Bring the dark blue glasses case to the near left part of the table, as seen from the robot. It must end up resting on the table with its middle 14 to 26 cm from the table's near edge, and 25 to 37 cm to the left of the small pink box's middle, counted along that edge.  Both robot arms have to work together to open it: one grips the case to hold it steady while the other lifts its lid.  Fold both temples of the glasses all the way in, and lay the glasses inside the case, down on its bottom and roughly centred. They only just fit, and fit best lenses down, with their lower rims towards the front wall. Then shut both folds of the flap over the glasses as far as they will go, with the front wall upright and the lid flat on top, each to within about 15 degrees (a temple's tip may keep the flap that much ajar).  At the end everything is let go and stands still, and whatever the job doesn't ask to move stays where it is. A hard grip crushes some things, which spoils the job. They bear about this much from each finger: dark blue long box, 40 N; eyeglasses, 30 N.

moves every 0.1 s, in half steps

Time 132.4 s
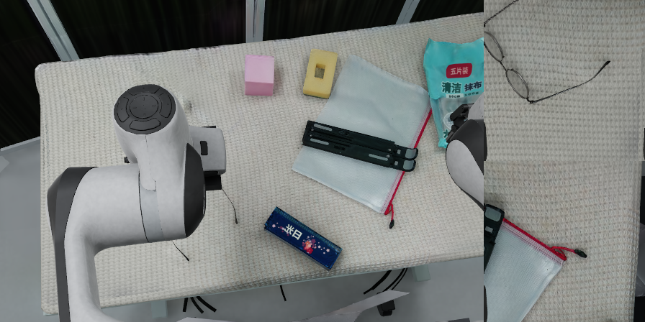C569 R594724333502600497511497401085e608637218 L468719319499600502510502401085e484638199

L500510504500490500460
L499520506500478500460
L499540512500460498462
L498560516498446498472
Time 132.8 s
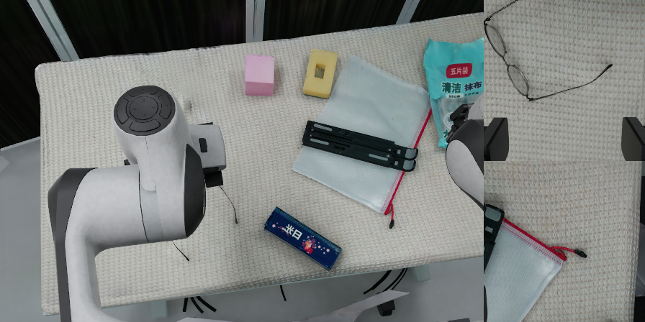C569 R594724333502600497511497401085e608637218 L468720320499600503521503402057e485637201

L498586522496426496482
L497604526496412496492
L497614530494402495500
L497618530495398493500
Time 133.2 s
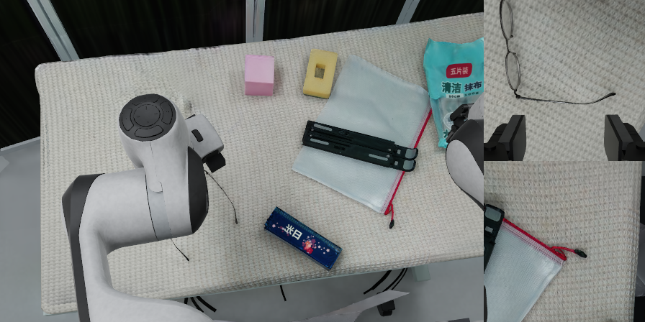C569 R594724333502600497511497401085e608637218 L468733323500600503560502420044e488634208

L498616532495396493500
L498616532495396493500
L498614532497396494500
L498616532497396494500
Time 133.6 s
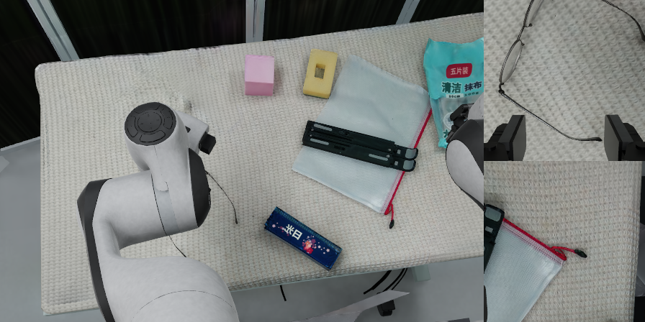C569 R594724333502600497511497401085e608637218 L467748327501600503592500460044e489631222

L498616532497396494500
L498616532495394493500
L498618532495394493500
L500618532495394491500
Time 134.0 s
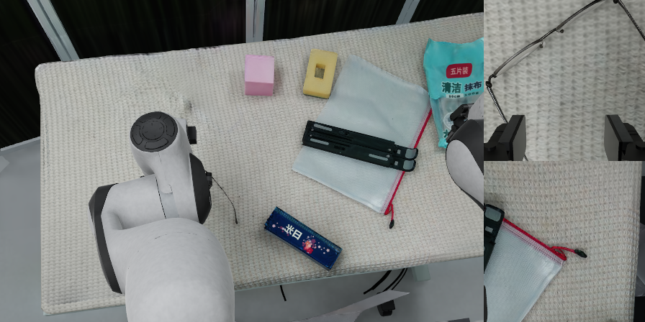C569 R594724333502600497511497401085e608637218 L467762331502600503599498512044e485629238

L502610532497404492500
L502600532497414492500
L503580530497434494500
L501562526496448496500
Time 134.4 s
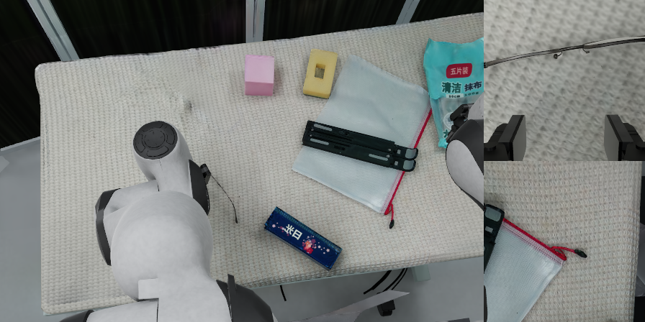C569 R594724333502600497511497401085e608637218 L467775333503600503586495551044e479630252

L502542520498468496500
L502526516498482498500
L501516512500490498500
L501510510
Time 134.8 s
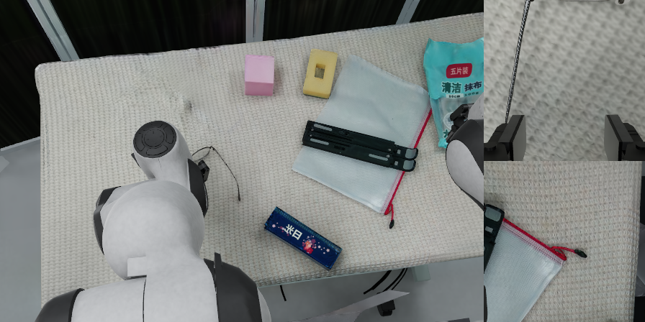C569 R594724333502600497511497401085e608637218 L467778335504600503581495559044e477632257

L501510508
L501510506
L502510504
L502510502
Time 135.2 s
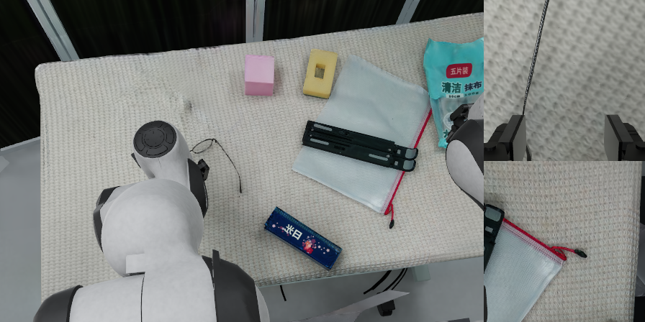C569 R594724333502600497511497401085e608637218 L467779336504600504580494560044e476632257

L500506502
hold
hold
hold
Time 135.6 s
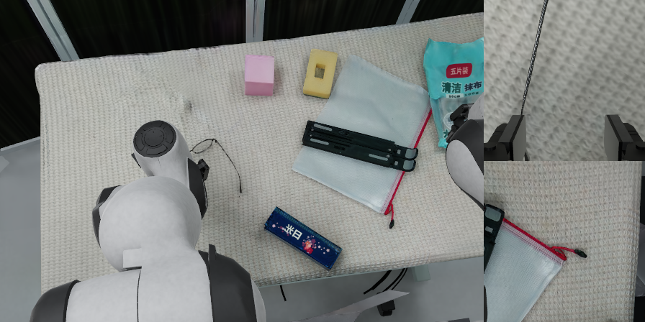C569 R594724333502600497511497401085e608637218 L467779336505600503580494560044e475632259

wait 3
L501498508500502502500
L504498517
L506498535500506500500
L511500547498506500500
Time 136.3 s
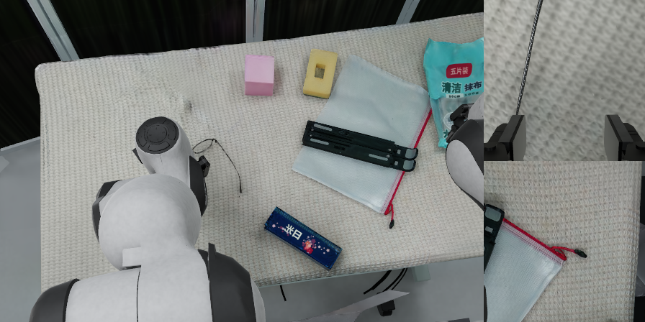C569 R594724333502600497511497401085e608637218 L467778339503600504581495559044e475633260

L513504566498508498500
L517506578496510498500
L519508579494510497500
L520510575494510497500
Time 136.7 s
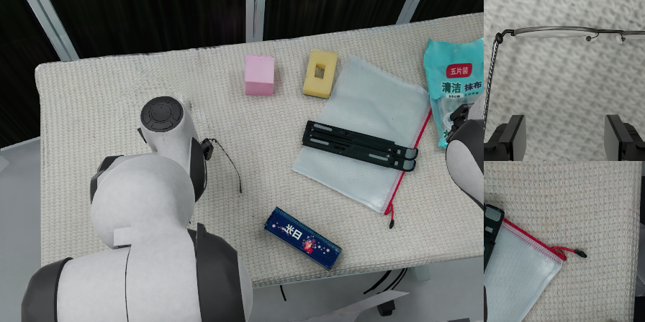C569 R594724333502600497511497401085e608637218 L469778349503600506584494555044e472635265

L516510558494508497500
L511510544494506497500
L504508523494502499500
L501504510494502499500
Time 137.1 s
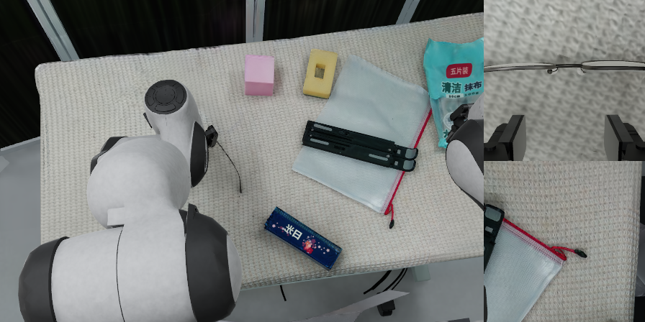C569 R594724333502600497511497401085e608637218 L471779356505600505585493552044e470637270

L498502502494500501500
L498500498494500501500
L498500496494500501500
hold
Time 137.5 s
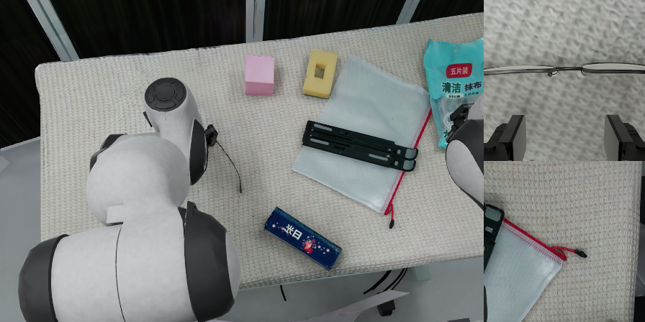C569 R594724333502600497511497401085e608637218 L470779356505600504585494552044e469637271

hold
hold
hold
hold
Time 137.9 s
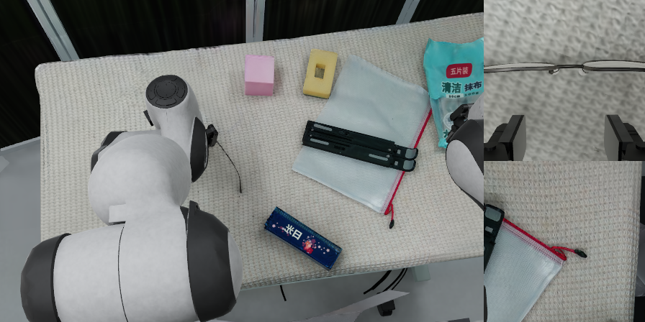C569 R594724333502600497511497401085e608637218 L471779356504600503585495552044e470637271

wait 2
L498516504
L495530506500502500500
L490534515
L487534525
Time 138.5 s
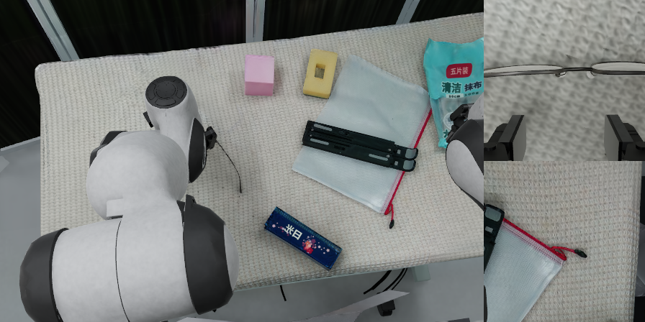C569 R594724333502600497511497401085e608637218 L469782356504600501585496552044e469639273

L484524534
L483516540
L485510541
L488508539
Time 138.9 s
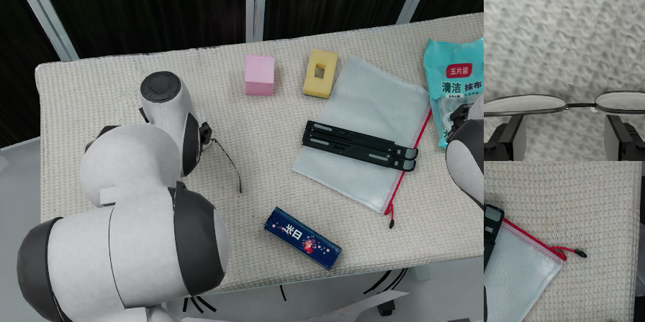C569 R594724333502600497511497401085e608637218 L467784360504600501585496552044e466641277

L488510535
L488512533
L489514529
L491516527
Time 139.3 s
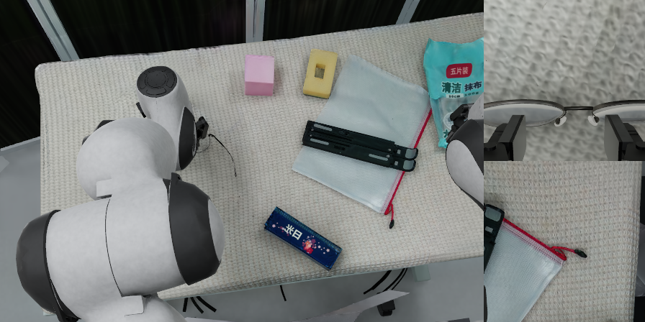C569 R594724333502600497511497401085e608637218 L465786364504600502585496552044e465643280

L494512519
L498506514
L497468512502502500460
L495432511502502500460
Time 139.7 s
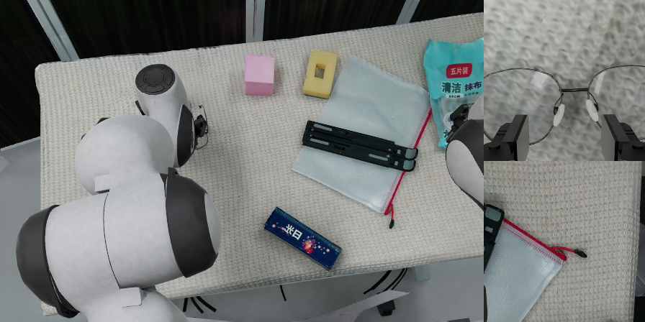C569 R594724333502600497511497401085e608637218 L464787366504600501585496552036e465644281

L495394511502502500460
L495366506504502498469
L500346498504504498479
L503338490504506498489
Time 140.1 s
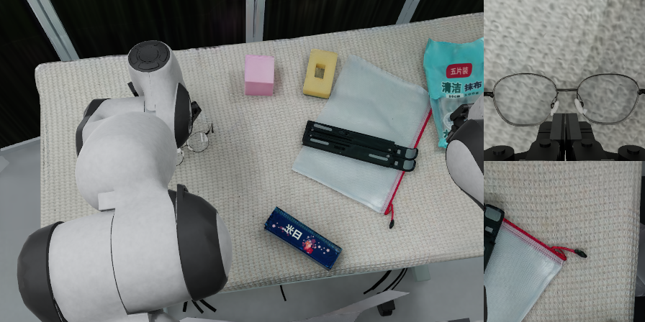C569 R594724333502600497511497401085e608637218 L463771369503600502584496554001e468639274

L479360473502506500500
L454386459500506500500
L431430448498506502500
L418466443498504502499
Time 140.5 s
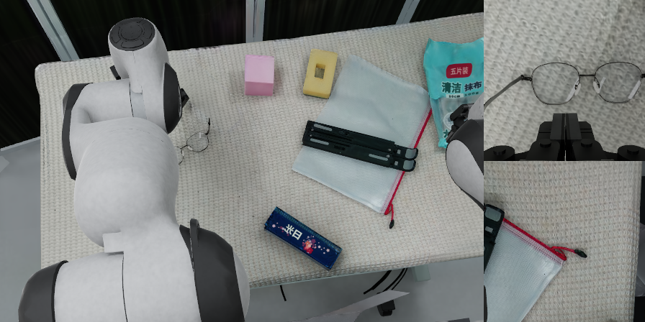C569 R594724333502600497511497401085e608637218 L456755366501600501585499553001e471634264

L431490448
L449500452498506502499
L474500463500506500499
L493494473500508500499
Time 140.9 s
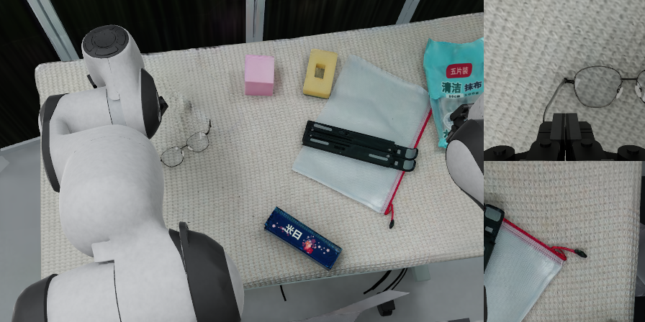C569 R594724333502600497511497401085e608637218 L447756362500600499584500554001e470634262

L500490480502508500499
L502490482502508500499
L502490482502506500499
L502490482502506500499
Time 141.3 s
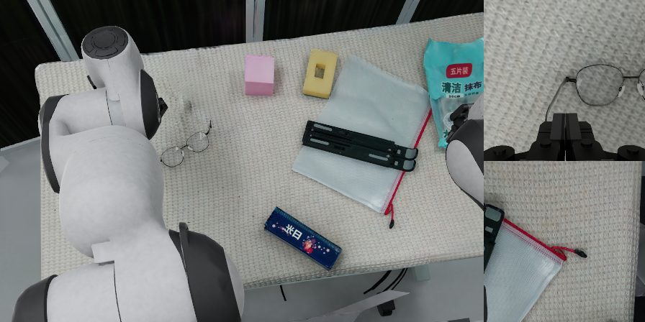C569 R594724333502600497511497401085e608637218 L447756361500600499585500553001e471634262

L502490484
L501492488
L503494494
L504498498
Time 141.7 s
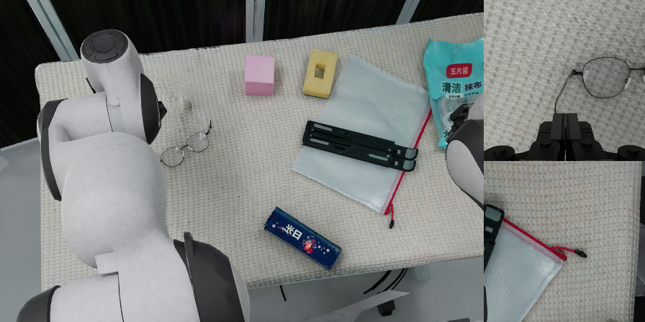C569 R594724333502600497511497401085e608637218 L447754359500600499586501551001e472633260

L506502503
L503504506
L501504506
L499504506
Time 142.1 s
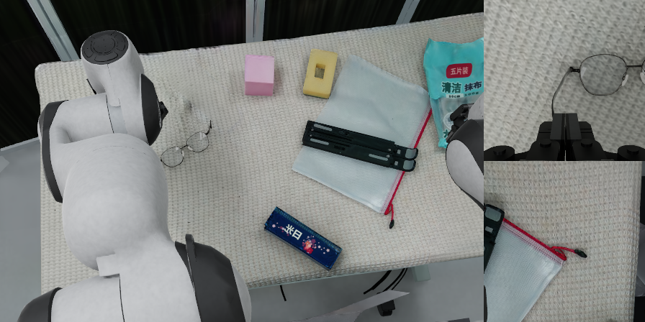C569 R594724333502600497511497401085e608637218 L447754358500600500586500552001e472633259

L499504506
L499504506
L499504506
L499504506
L499504506
L500504504
L500504504
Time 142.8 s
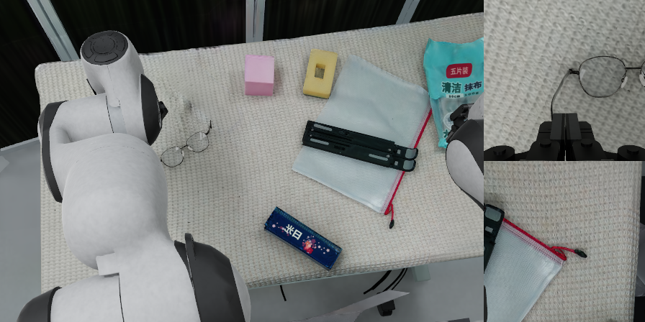C569 R594724333502600497511497401085e608637218 L447754359500600500586500552001e472633259

L500502504
hold
hold
L500498504
L500498504
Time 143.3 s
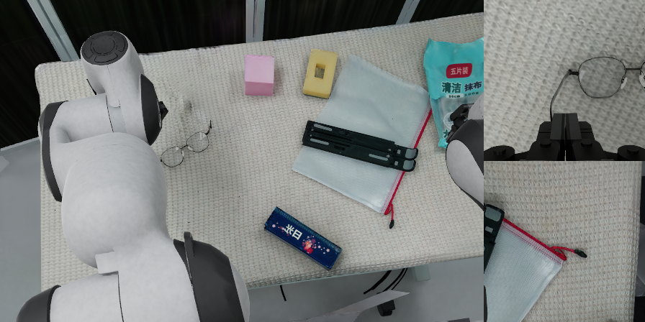C569 R594724333502600497511497401085e608637218 L447754359500600500586500552001e472633260

hold
hold
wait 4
L491502493
L481506488
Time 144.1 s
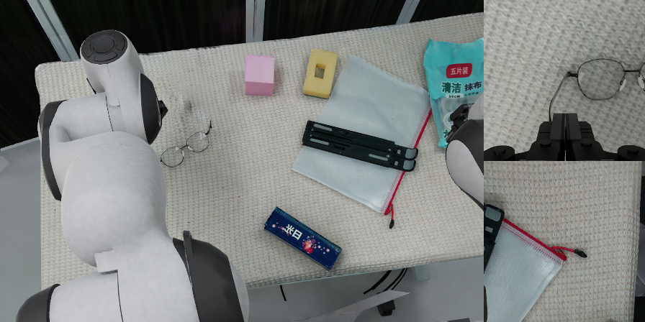C569 R594724333502600497511497401085e608637218 L447755359501600500586499552001e471633260

L462512478500498500499
L447518468500496502499
L457546473
L476572481
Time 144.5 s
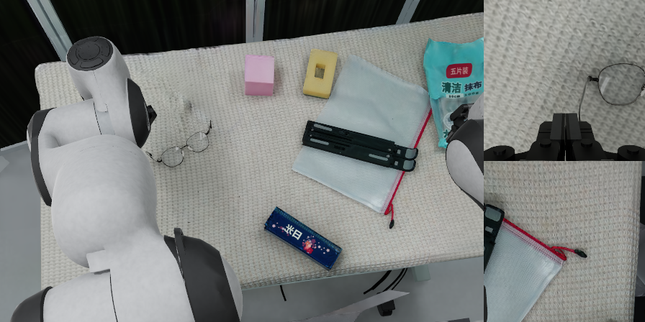C569 R594724333502600497511497401085e608637218 L441757357501600500584499554001e470633261

L508574499
L531568513
L545548527
L554530536
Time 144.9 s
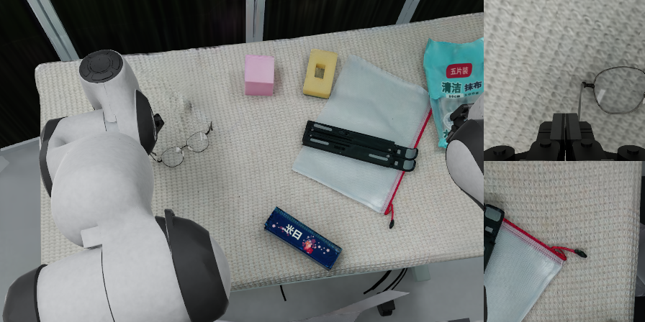C569 R594724333502600497511497401085e608637218 L445767358502600499585499552001e467636267

L556524540
L553524544
L548534542
L544542539
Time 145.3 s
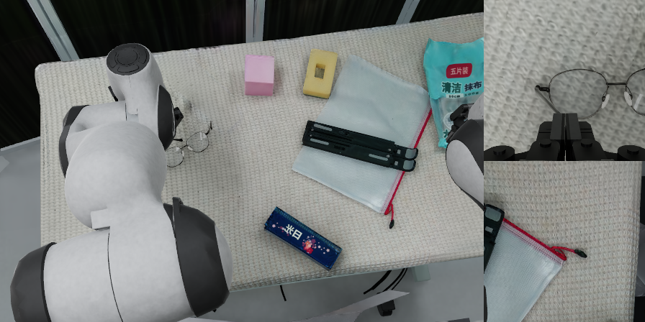C569 R594724333502600497511497401085e608637218 L454770364501600500586499552001e467638271

L538552534
L536556534
L531560532
L525562529
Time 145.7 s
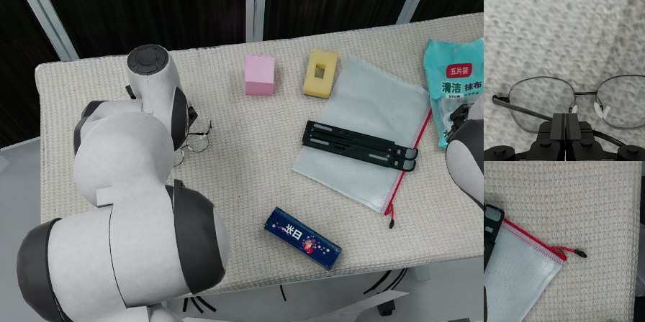C569 R594724333502600497511497401085e608637218 L461778368502600499586499552001e466642278

L516560522
L508558517
L500554514502496504499
L495550511502496504499
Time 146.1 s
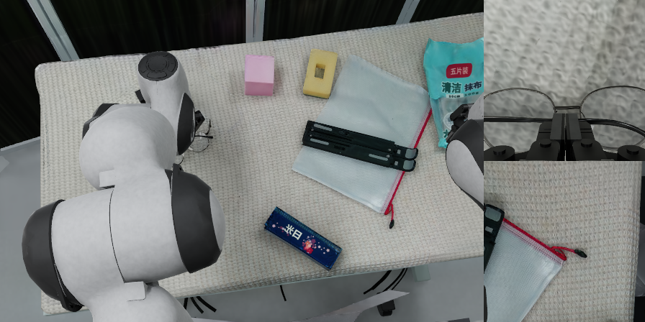C569 R594724333502600497511497401085e608637218 L463787369502600499585499552001e465646284

L493534509502496504499
L493520507502496504499
L491472509501496506499
L491436511501496506499
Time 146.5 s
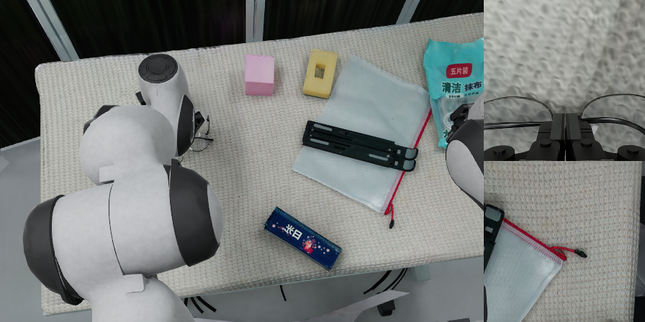C569 R594724333502600497511497401085e608637218 L463788370502600500585498552001e465647285

L503402528501496506499
L516376540
L550378558
L577392569
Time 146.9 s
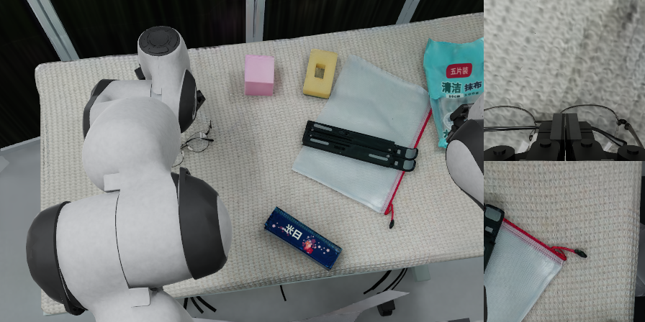C569 R594724333502600497511497401085e608637218 L465774378500600501585499552001e468644282

L605430566
L622464558
L605492512496494500499
L582508473496494500499
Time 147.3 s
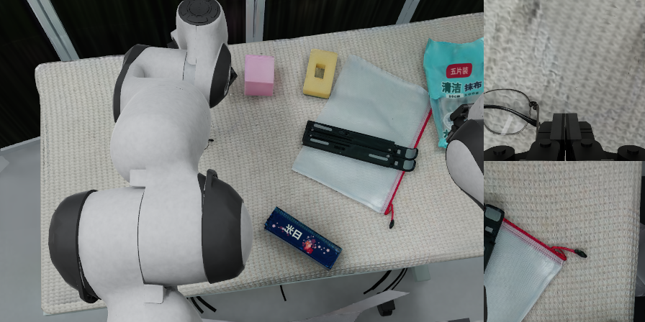C569 R594724333502600497511497401085e608637218 L482767385501600501586499551001e473644283

L528514449496494502499
L485510440498494502499
L454504441500494502499
L438496443502494502499
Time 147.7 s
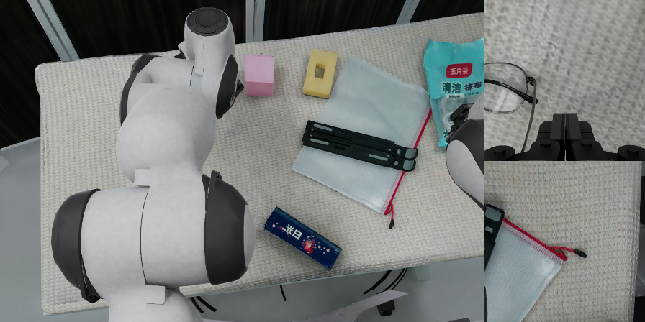C569 R594724333502600497511497401085e608637218 L483771380501600498585500552001e473644283

L434496444
L434498446
L437506449
L441512449
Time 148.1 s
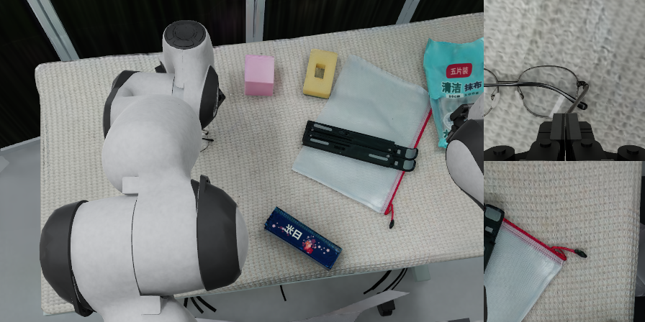C569 R594724333502600497511497401085e608637218 L473773375500600498584501554001e471642280

L447520454
L449524456
L456530463
L459536467
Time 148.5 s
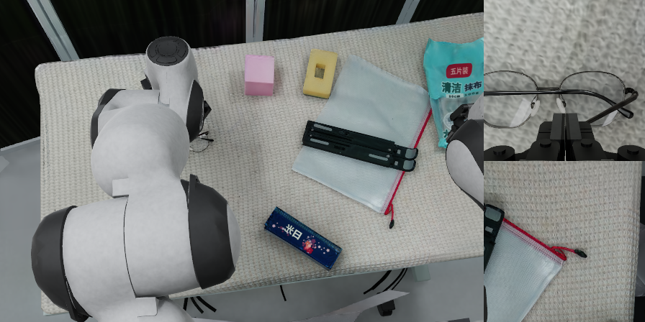C569 R594724333502600497511497401085e608637218 L466778370500600498584501554001e469642280

L468542476
L476546483
L485548490
L489548495
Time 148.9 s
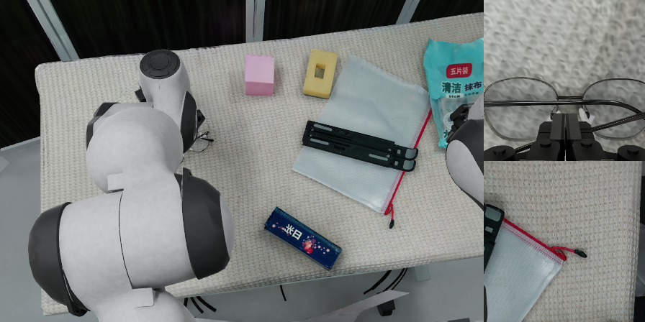C569 R594724333502600497511497401085e608637218 L463784368501600498584500554001e468644282

L492534497
L492520499
L494482499
L498458502
